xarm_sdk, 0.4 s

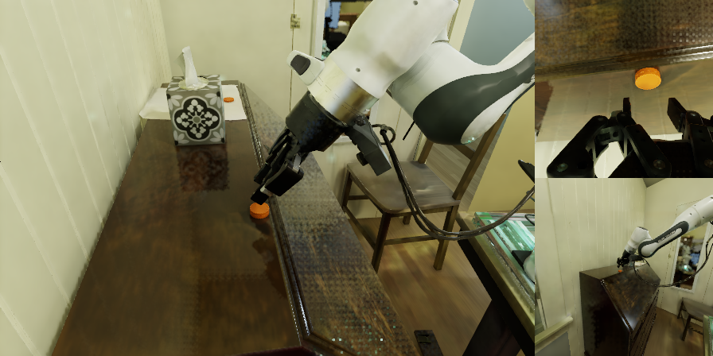R 685 148 441, 57 0 -82, -2 100 -1, 48. Camera 643 598 744, 6 -84 -54, -100 -7 0
arm.set_servo_cartesian([685.4, 148.4, 440.5, -179.3, 34.9, -178.6])
arm.set_gripper_position(459)

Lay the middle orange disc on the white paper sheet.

arm.set_servo_cartesian([687.3, 152.0, 417.6, -179.8, 34.8, -178.6])
arm.set_gripper_position(453)
